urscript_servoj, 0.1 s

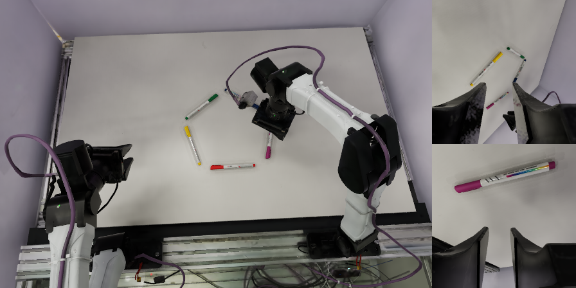R joints 27 118 96 -70 0 -33, 325 -159 83, -4 -2 -100, 87 -50 -2, 26. L joints 8 45 37 -39 8 -81, 249 277 166, 70 -5 -71, 71 -6 70, 36. Camera -9 60 884, 36 -2 -93, -5 -100 1
servoj([0.4747, 2.0658, 1.6838, -1.2293, -0.0014, -0.5765]) # right
rq_move(176) # right
servoj([0.1333, 0.7822, 0.6509, -0.6767, 0.1378, -1.4095]) # left
rq_move(146) # left

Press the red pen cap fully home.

servoj([0.2975, 2.0182, 1.6710, -1.2457, -0.0026, -0.6013]) # right
rq_move(175) # right
rq_move(147) # left
